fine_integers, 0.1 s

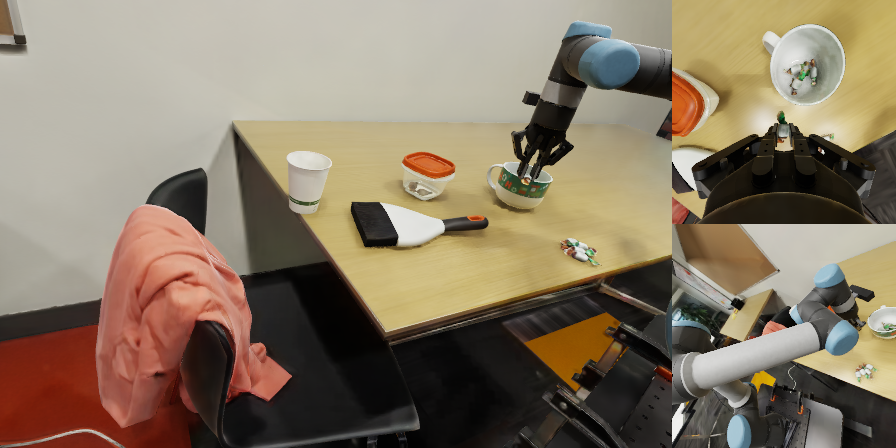R 526 -382 123, -1 0 -100, -73 -68 0, 17. Camera 191 536 421, 60 -61 -51, -63 -76 16
52561,-38210,12271,28786,-12577,-187,1698

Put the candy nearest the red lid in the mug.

52683,-38344,12762,28756,-12558,-110,0
